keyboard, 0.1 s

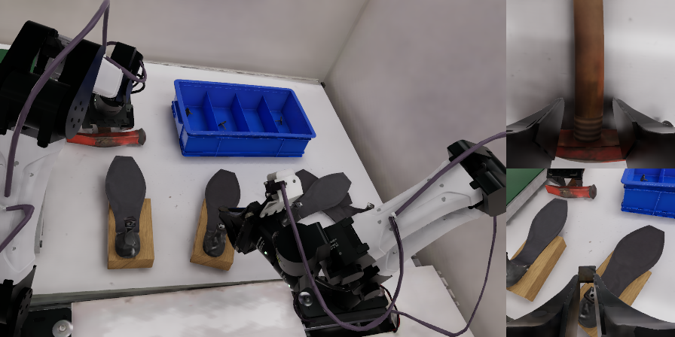R 136 574 449, -59 15 79, 81 8 59, 15. L -142 695 721, -22 80 56, 93 1 35, 52. Camera 715, 22 69 69, 95 -30 0

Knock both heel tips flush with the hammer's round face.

R> x15
